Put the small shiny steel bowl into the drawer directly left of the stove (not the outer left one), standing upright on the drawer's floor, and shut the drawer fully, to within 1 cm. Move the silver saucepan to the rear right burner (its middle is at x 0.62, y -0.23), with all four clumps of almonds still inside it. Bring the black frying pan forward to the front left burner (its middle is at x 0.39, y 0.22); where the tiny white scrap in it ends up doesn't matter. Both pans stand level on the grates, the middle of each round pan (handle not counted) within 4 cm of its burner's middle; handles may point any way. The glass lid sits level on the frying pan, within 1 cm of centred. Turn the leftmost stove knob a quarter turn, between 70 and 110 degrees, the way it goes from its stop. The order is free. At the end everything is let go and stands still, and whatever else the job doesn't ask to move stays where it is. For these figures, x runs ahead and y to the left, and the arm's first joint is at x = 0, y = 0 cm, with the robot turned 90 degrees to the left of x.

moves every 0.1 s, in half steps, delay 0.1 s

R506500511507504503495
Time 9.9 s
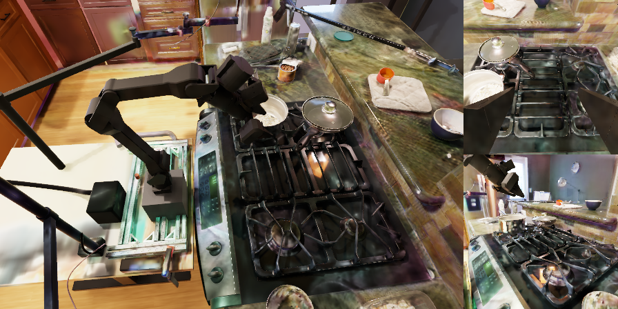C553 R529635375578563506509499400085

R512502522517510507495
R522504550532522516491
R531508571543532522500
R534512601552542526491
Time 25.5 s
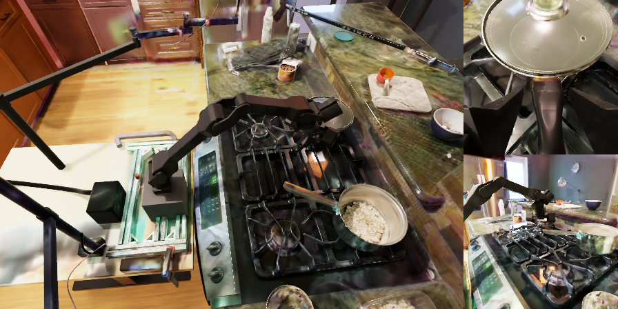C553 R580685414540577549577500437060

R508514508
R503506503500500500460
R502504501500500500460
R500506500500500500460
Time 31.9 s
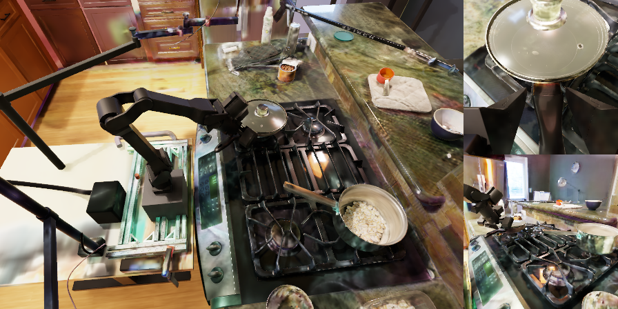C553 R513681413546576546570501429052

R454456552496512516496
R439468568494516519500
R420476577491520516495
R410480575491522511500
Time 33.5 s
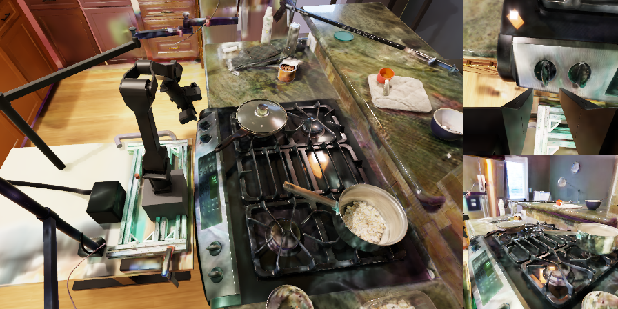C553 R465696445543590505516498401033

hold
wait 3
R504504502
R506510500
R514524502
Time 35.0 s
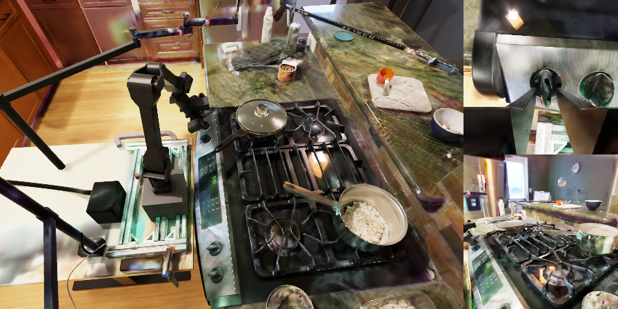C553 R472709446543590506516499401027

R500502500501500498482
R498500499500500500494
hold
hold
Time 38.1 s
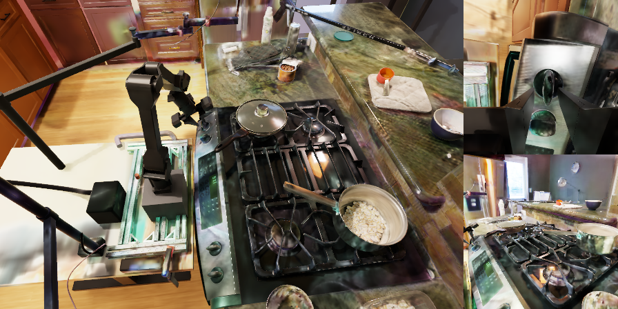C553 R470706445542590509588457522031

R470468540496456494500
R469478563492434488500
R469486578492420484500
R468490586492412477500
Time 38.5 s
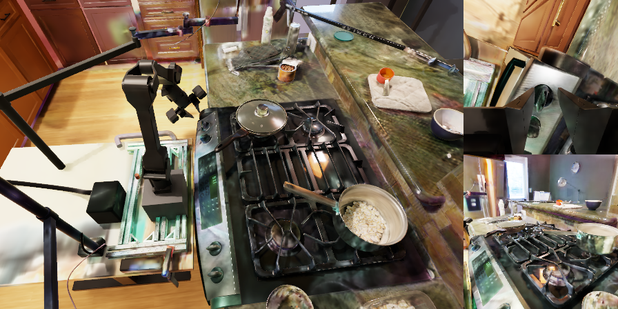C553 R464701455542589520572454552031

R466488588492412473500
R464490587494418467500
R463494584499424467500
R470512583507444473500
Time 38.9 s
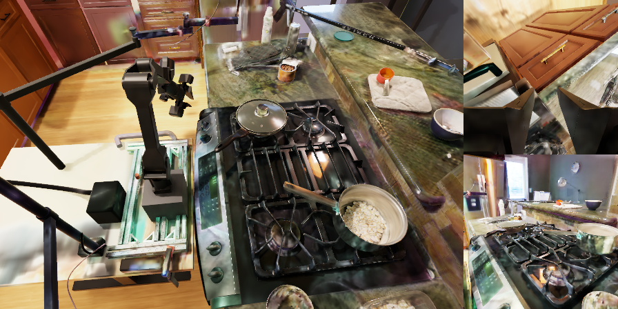C553 R457699473539583541520449583031

R476524583513460479500
R487546579522482490500
R493556575528494496500
R497562564532500500500
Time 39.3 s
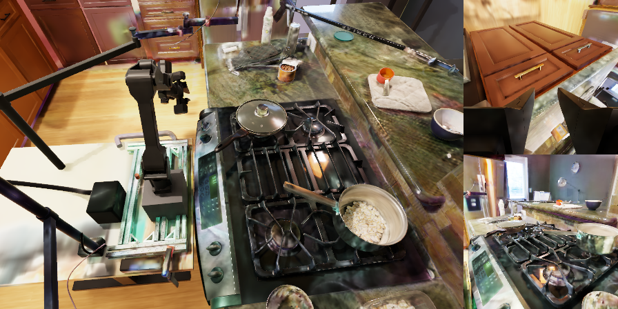C553 R453706489536572559494439579031

R498560556532500502500
R504562547532502502506
R509564541532502502506
R520568536532504500510
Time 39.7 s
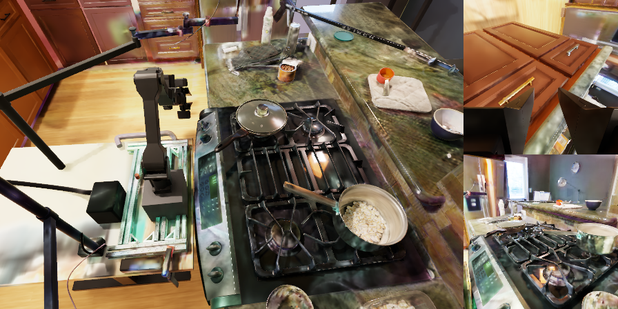C553 R453719500536558573495423564034

R529574534532506500506
R532570522529506499505
R536566513525506497500
R526546504516504498500
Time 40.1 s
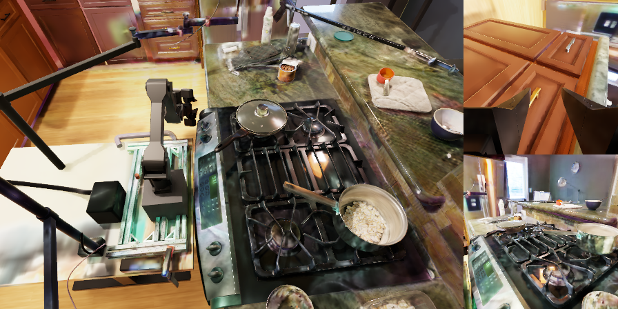C553 R459733506539542582497411546041

R517530501511502500500
R506514500
R502504501
hold
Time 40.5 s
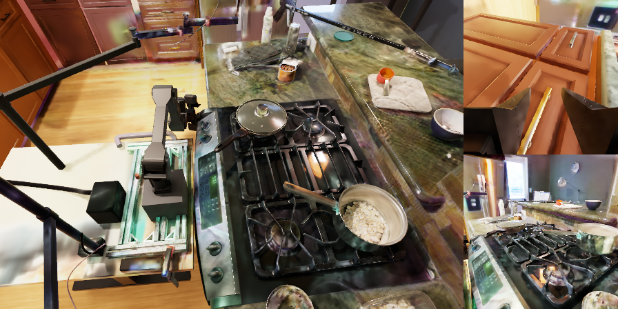C553 R462739506540536584497409541041

hold
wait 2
R505500504501502498500
R510502506503502499500
R521506513505504498496
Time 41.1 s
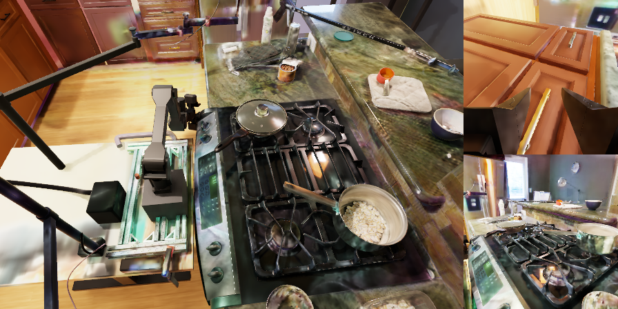C553 R462739507540536584497408540041

R529506519507506499500
R536506524510506498492
R540508523510508498500
R533506520507506499500
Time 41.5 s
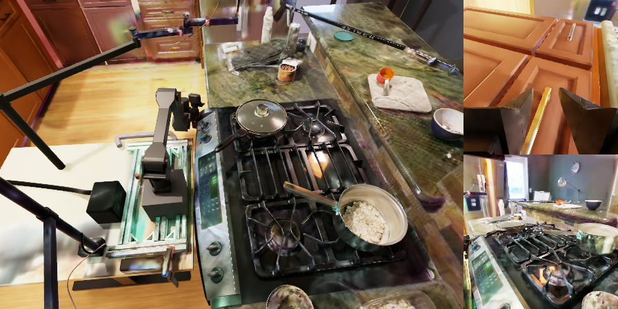C553 R468740511544530584498406535033

R525504517504504500500
R516504509
R510502506
R506502502500502500487
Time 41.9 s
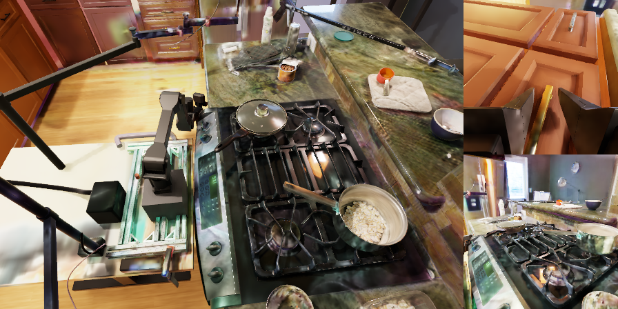C553 R473741514547528584498405532032

R504500502501502498487
hold
hold
hold
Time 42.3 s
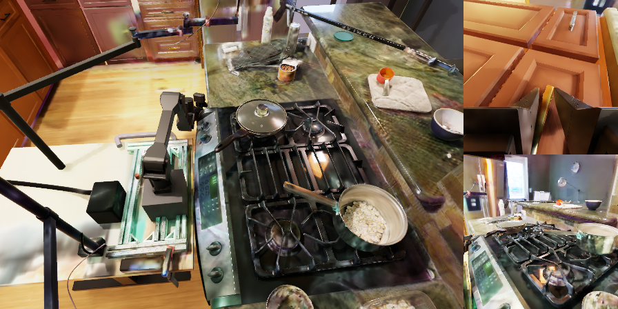C553 R473741514547527584498405532020

hold
R499502497499500502481
R500500500500500500481
R501502498500500500483
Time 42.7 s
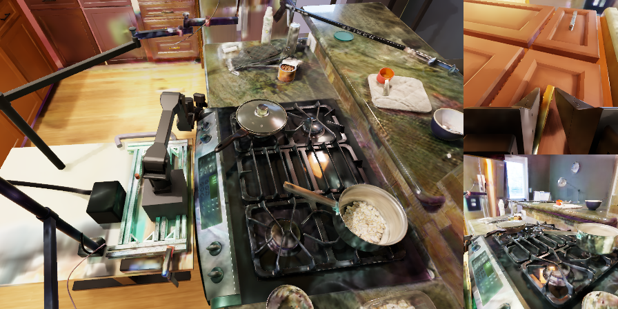C553 R473741514547527584499405532018

R500498500500500500484
R500500500500500500484
R496500498
R494500500
R481500499500498506490
R469502496501496509490
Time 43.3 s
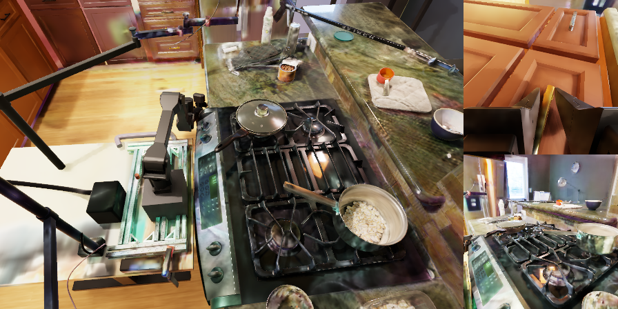C553 R472741514547528584499405532017

R455504494499494513490
R446502495500494515490
R440500494499494519490
R433502494499494519490
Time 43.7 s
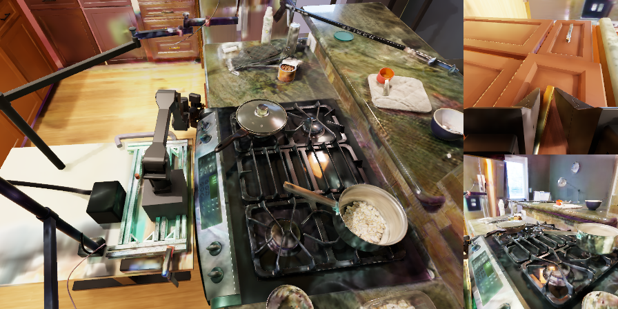C553 R464741513542531585507405532016

R440502492498494514490
R444502494497492512490
R462502497497494507490
R475502498498496506490
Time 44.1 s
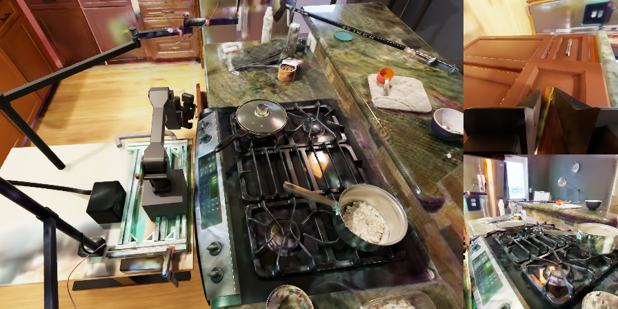C553 R453741511536536586514407533014

R487502499
R492502499
R494502500
R494502498
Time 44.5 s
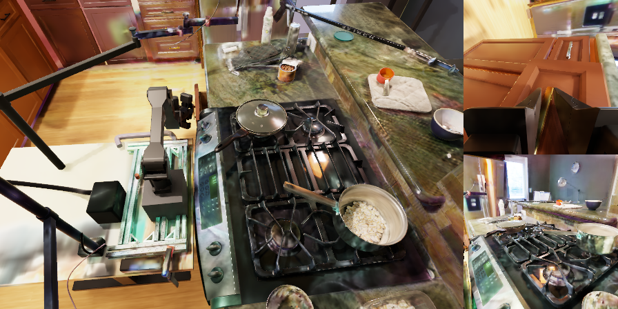C553 R451741511535537586516407534014

R496502500
R496502500
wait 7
R502500501500500500521
R502500501500500500521
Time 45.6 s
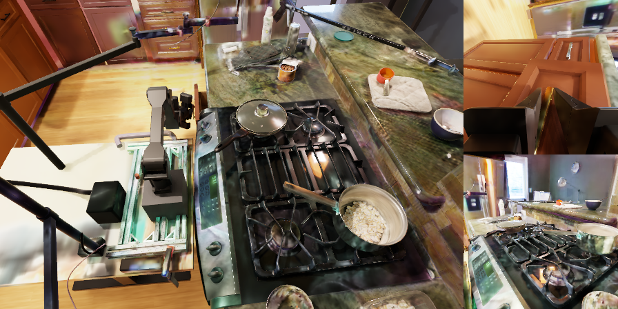C553 R451741511535537586516407534014

R500500500500500500520
R504500500
R504498500
R503498499
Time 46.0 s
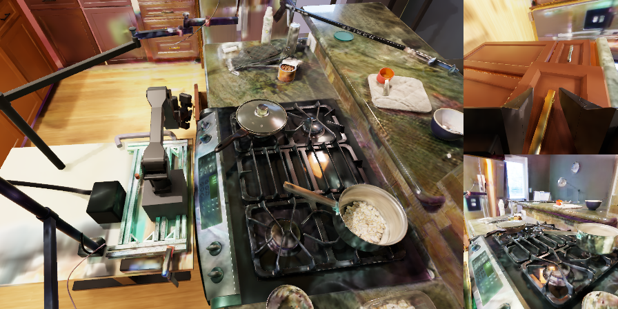C553 R450741511533538586515407535034

hold
hold
R494496498496498494500
R488492493489494489500
R482484492479490483500
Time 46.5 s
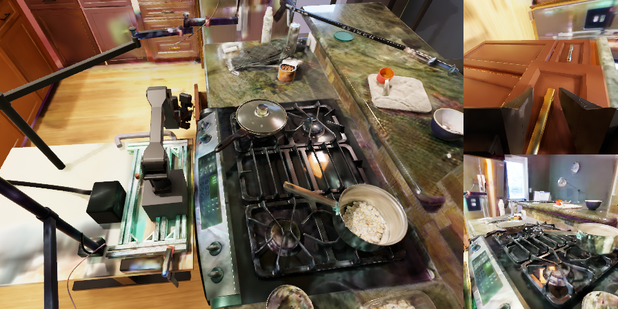C553 R450741511534539586513408536034

R478480491472486480500
R481470494466488482500
R484466496462490486500
R492460494464494492500
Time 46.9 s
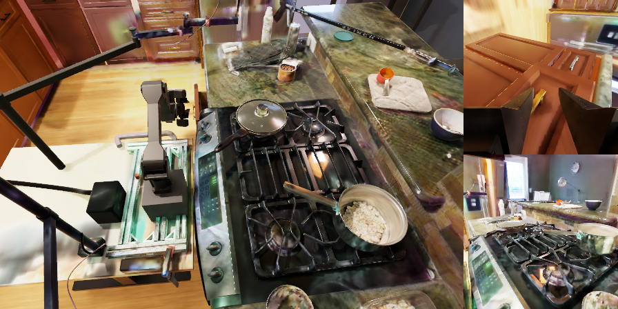C553 R446736509532552580498417555034

R498456495466498494500
R501448487467500497500
R502444479467500497500
R517440475468498500500
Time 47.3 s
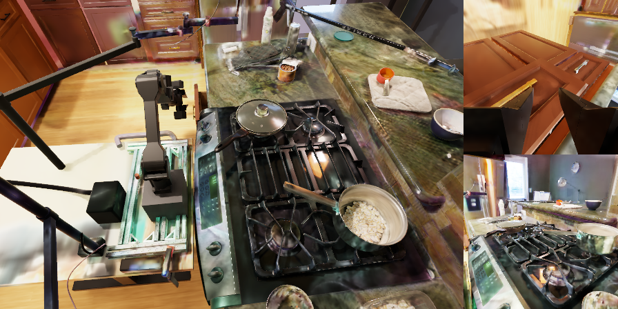C553 R445727507533568565494433574034

R532440476464496502500
R559448483465494505500
R573460487467492506500
R577488491474496504500
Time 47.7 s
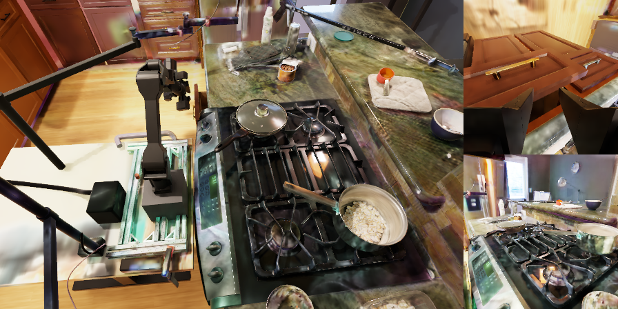C553 R453716503529583548493452587034

R571508495478498502500
R552536500485500500500
R535550504490500498500
R508554501493498501500
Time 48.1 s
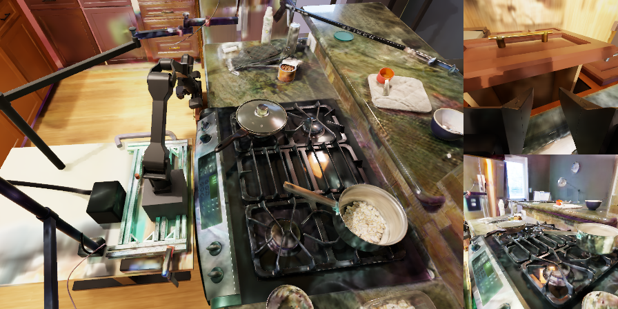C553 R466719502528589537493464593034

R491546501495496507500
R470532500492494514500
R453524498489492521500
R430516492484490528500
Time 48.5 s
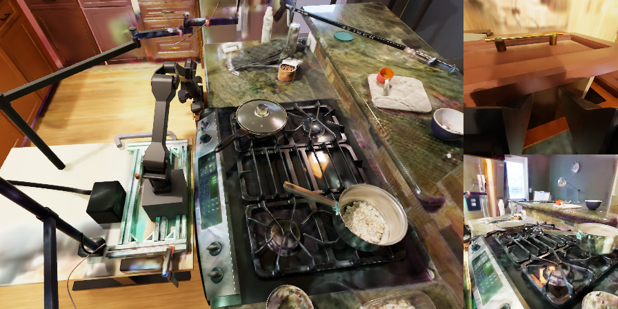C553 R465726502523591533492468594034

R411512489480488533500
R500500500500500500500
R500500500500500500500
R496510500
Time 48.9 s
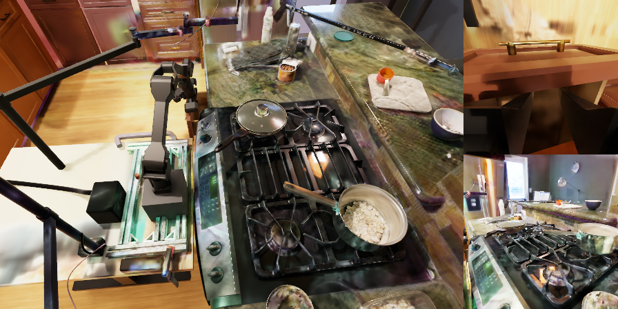C553 R458728501513595528492473596034

R486506496495498507500
R492502499
hold
hold
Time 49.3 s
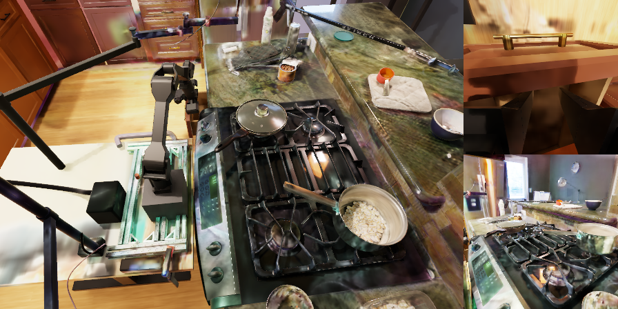C553 R457730500511596526492475596034

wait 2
R496500500
R494500500499500502500
R486498498498498506500
R478496500496498509500
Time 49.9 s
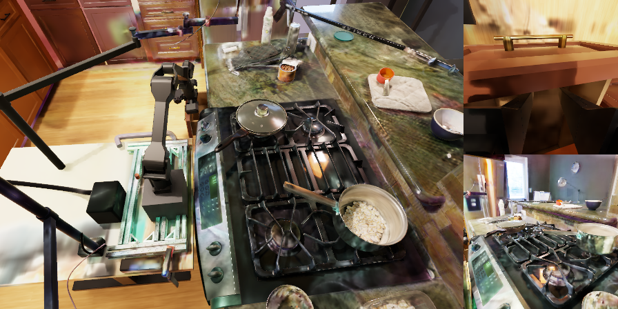C553 R457729500511596526492475597034

R470496500495496511500
R465496501495496511500
R458498498495496511500
R450498496495496511500
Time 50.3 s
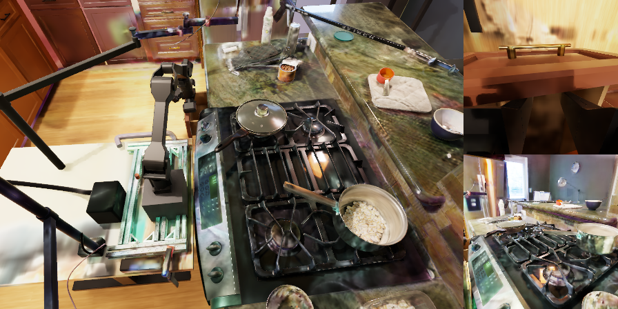C553 R452729500505597522492478597034

R439496496495496511500
R433498494496498509500
R425500493495498507500
R421498493496498505500
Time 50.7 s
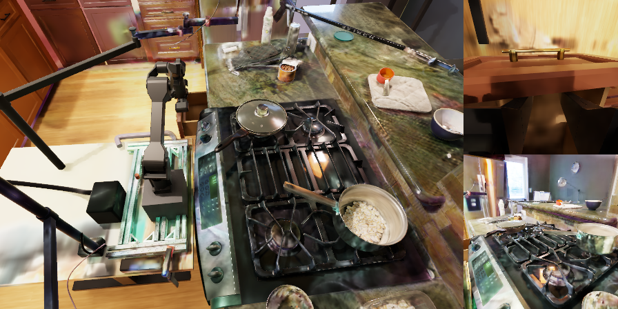C553 R441729498499598519492481598034

R424498494
R430498492498500504500
R446498495
R458498496
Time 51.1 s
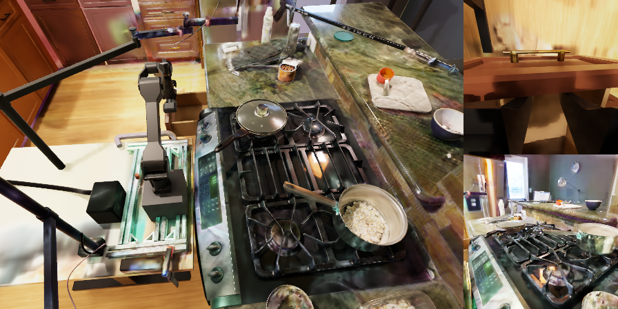C553 R427729497497598517491483598034

R473500497
R483500499
R492500499
R494498500
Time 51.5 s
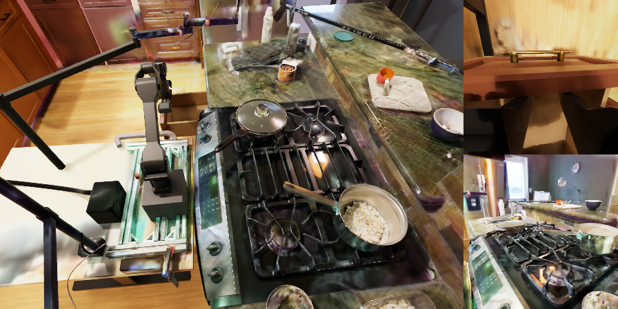C553 R422729497497598517491483598034

R496500500
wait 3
R500492500
R504486500
R512466496
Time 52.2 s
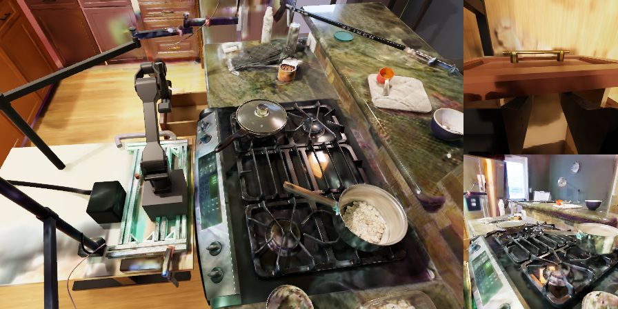C553 R422728497497598517491483598034

R522450494
R529434488
R532424481
R535416473
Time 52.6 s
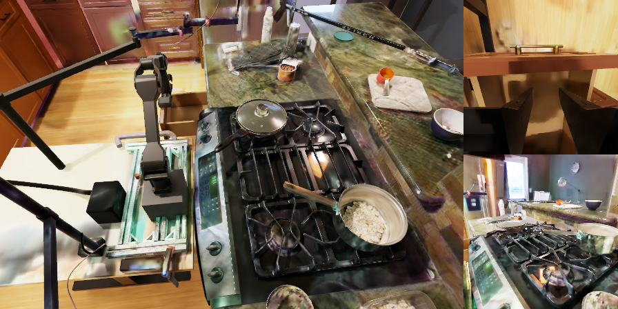C553 R425717495496598518492482598034

R537414468
R550412463500506500500
R559410457503512499500
R573412446503516499500
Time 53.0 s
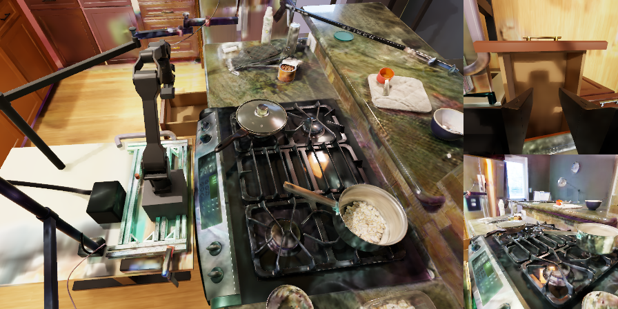C553 R435697488496598518495481598034

R579414435504520500500
R579420425504522500500
R578424418507522499500
R573428407505522498500
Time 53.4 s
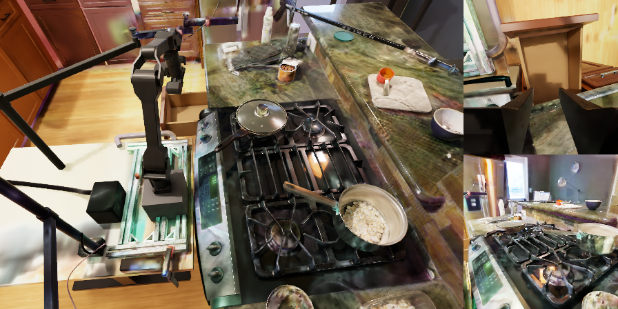C553 R448682476499598522507478597034

R569432403505524498500
R561440391505524498506
R554448386507526499506
R553458383505528498505
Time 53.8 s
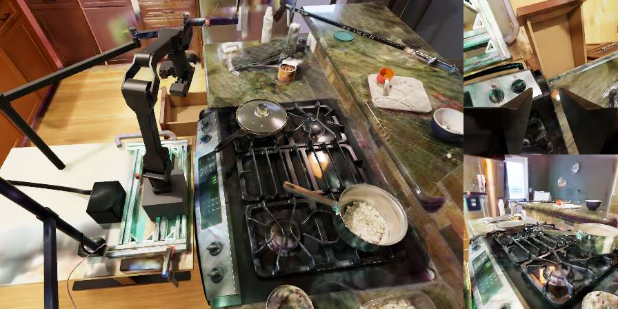C553 R462667453504596527524473593039

R552466385505530498500
R564478393503536499500
R578486402503542499500
R593492411503548499500
